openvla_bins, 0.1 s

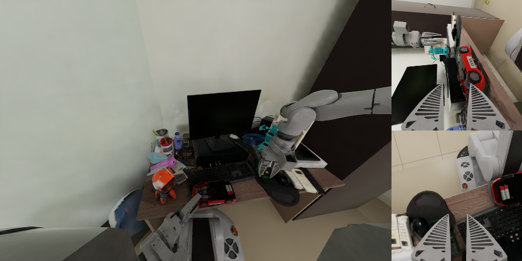R 357 224 564, 1 84 55, -98 -9 17, 39. L 4 322 493, 63 -24 74, -16 89 43, 60. Base. Camera 645, -1 -84 -55

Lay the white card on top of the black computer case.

128 127 128 128 128 128 85 128 123 133 121 122 135 192 128 128 128
